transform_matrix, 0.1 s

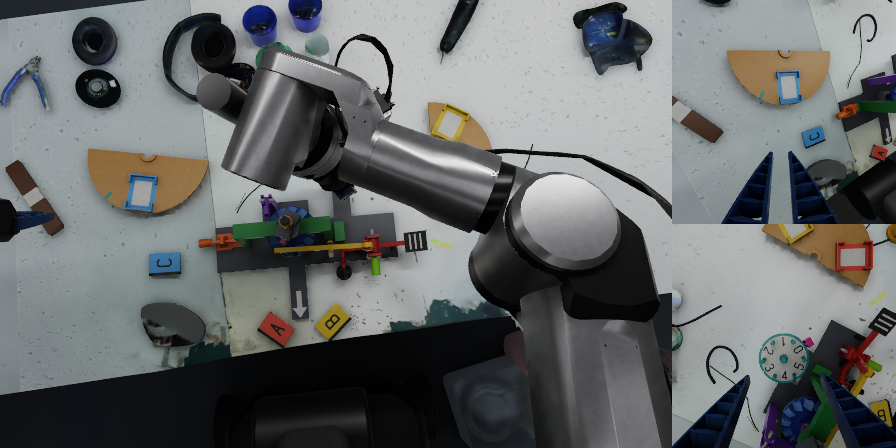R 449 -75 168, 13 -21 -97, -88 -48 -1, 71. L 414 364 177, 20 -36 -91, -28 -91 30, 15. Camera 241 -57 859, 17 -2 -99, -11 -99 0
right matrix: 0.463 -0.878 0.126 0.449 -0.851 -0.479 -0.213 -0.075 0.248 -0.009 -0.969 0.168; gripper: 0.071
left matrix: 0.938 -0.284 0.200 0.414 -0.198 -0.911 -0.363 0.364 0.285 0.301 -0.910 0.177; gripper: 0.015

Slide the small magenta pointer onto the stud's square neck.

right matrix: 0.431 -0.897 0.097 0.454 -0.885 -0.442 -0.150 -0.094 0.178 -0.021 -0.984 0.168; gripper: 0.069
left matrix: 0.938 -0.283 0.200 0.414 -0.197 -0.910 -0.364 0.364 0.285 0.302 -0.910 0.177
